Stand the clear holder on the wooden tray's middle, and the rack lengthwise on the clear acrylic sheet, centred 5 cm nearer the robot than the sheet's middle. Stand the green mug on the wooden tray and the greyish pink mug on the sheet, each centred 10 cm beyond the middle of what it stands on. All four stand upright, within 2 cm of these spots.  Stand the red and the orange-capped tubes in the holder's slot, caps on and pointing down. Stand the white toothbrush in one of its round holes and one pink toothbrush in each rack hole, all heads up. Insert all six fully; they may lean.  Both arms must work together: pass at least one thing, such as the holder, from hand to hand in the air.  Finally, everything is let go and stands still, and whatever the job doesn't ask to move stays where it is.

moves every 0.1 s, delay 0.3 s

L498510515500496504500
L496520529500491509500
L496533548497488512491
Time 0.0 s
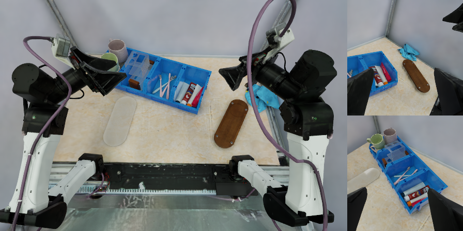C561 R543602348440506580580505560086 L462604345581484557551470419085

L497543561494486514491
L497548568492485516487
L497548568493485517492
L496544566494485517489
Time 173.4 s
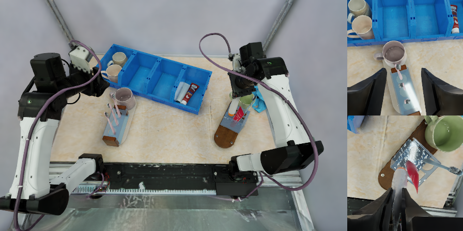C561 R566658359500589546598491517014 L437636359539543581590499457049

R503499503 L500499504
R502500501 L500498502
L500497501
L500497501
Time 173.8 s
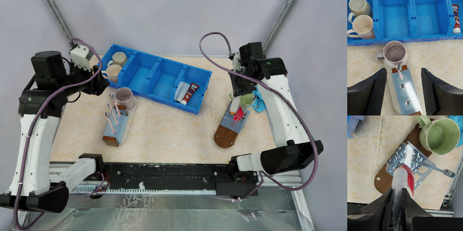C561 R567658360504587549598487515014 L437636361539544581590499457049

L500497500
L501497500
L501497500
L501498501
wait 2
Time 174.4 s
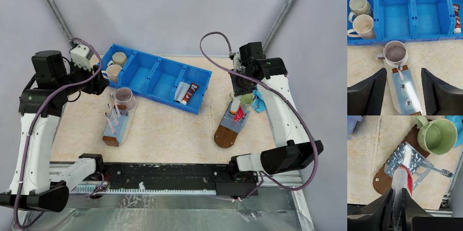C561 R568658361505587549598487514014 L437636361538544581591499458049

hold
hold
R499506503498499501490
R499511506497498502490
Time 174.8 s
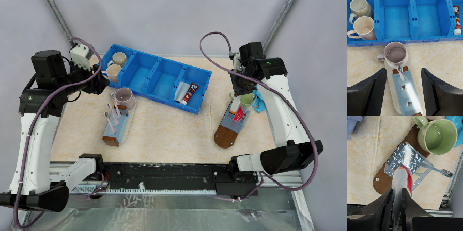C561 R568658361505587549598487514014 L437636362538544581591500458049

R499515506497498502490
R500516504
R500515502
R500513502
R501511502
R501509501503499501490
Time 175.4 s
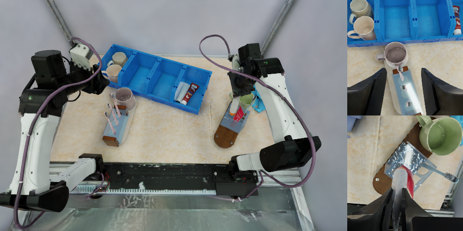C561 R568662361504589546598488515014 L437636362538544581591500458049

R501508499503499501490
R502507497
R502503497
R502500498
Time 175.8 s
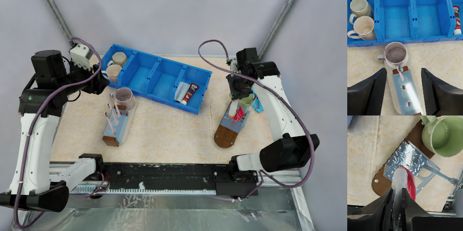C561 R568668361504590544598488516014 L437636362538544581591500458049

R501497499
R501497500
R501497499
R501497499
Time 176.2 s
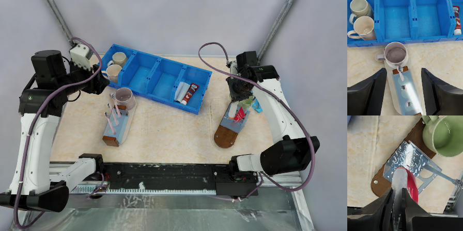C561 R568670361503590544598489516014 L437636362538544581591500458049

R500497499
hold
hold
hold
hold
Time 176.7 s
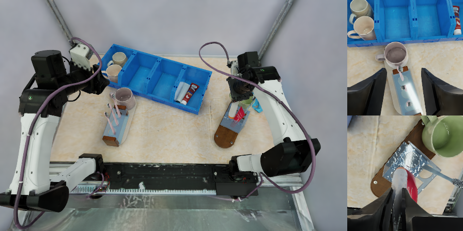C561 R569669361503589546598489516014 L437636362538544581591500458049

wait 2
R499508503502499504490
R498514506505497507490
R501519504506497509490
R502515503508498510490
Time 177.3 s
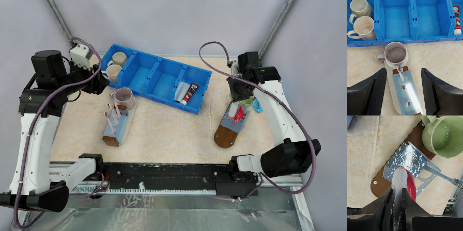C561 R569669361502589546598489516014 L437636362538544581591500458049

R503512503508499509490
R504512502508500508490
R503513503506499506490
R502514504505499504490
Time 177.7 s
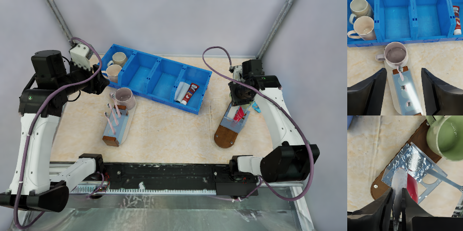C561 R570676360496587549599495516014 L437636362538544581591500458049

R500514503502499502490
R498515501
R498509501
R498503502
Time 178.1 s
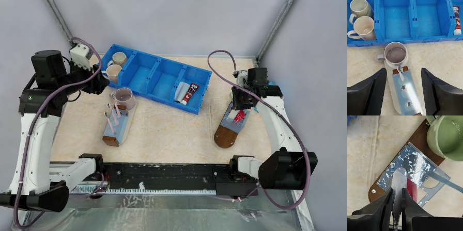C561 R572681359493585552599499514014 L437636362538544581591500458049

R498500502
R498501503
R498501503500499501514
R498501503500499501512
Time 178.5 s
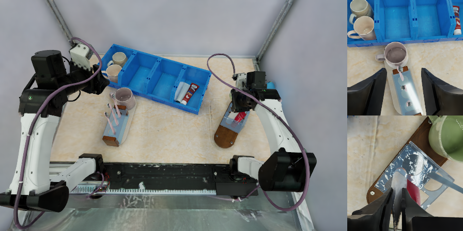C561 R572684358493585552599499515014 L437636362538544581591500458049

R498501502500499501511
hold
R499502499
R500502499
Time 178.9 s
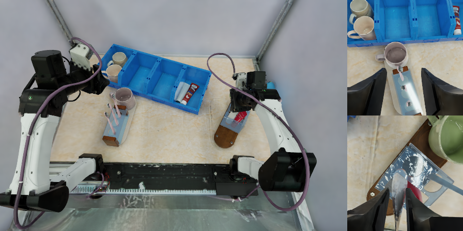C561 R572684359492584554599499515025 L437636362538544581591500458049

R500502498
R500501498
R501490482495500501500
R501480466491499501500
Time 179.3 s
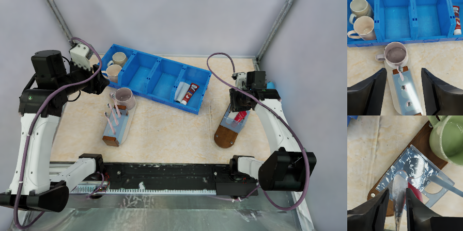C561 R572684359492584553599500516025 L437636362538544581591500458049

R502464457491499501500
R503448457495500501500
R503439462500500500500
R502439464502500500500
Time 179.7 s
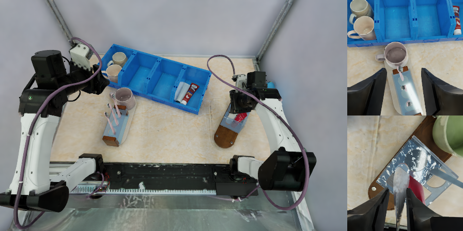C561 R572684355491587548599502516025 L437636362538544581591500458049

R501448471502500500500
R500457478503500500500
R500474484
R499486488
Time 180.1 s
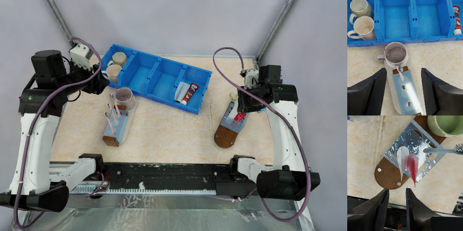C561 R573666347491585551599501515025 L437636362538544581591500458049

R499492491
R500493494
R500492496
R500491497
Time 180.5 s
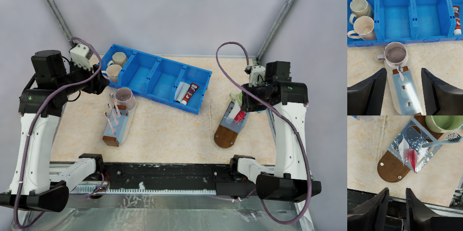C561 R573659344491585552599501516025 L437636362538544581591500458049

R500492498
R500494498
R500498498
hold
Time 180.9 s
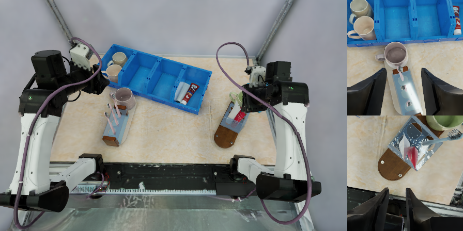C561 R573658343491585552599501516025 L437636362538544581591500458049

hold
hold
hold
hold
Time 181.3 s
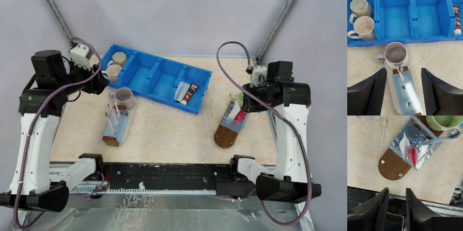C561 R573657342491585553599501515025 L437636362538544581591500458049

hold
hold
hold
hold
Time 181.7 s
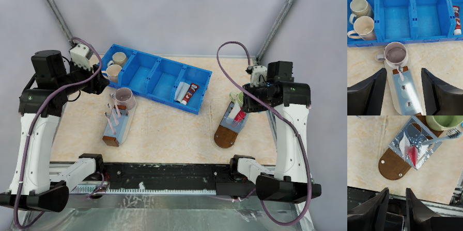C561 R573657342491585553599501515025 L437636362538544581591500458049

hold
hold
hold
hold
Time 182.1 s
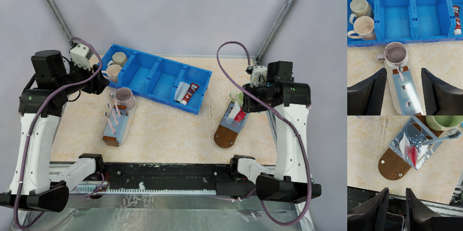C561 R573657342491585553599501515025 L437636362538544581591500458049

hold
hold
hold
hold
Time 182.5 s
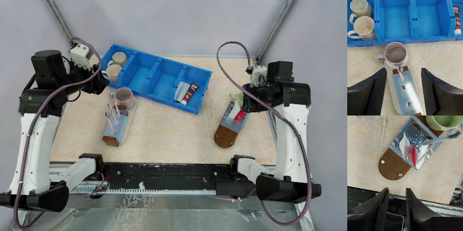C561 R573657342491585553599501515025 L437636362538544581591500458049

done
